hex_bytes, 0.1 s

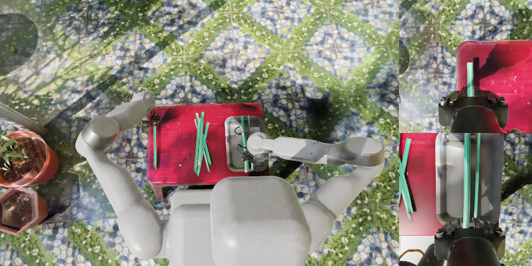R 222 1345 277, 0 100 -1, 100 0 6, 28. L -251 1402 474, 1 100 0, 100 -1 4, 13. Camera 1433, -1 96 29, 100 1 0

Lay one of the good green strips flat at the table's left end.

800800800800800800ADC8057F481D800800800EF7
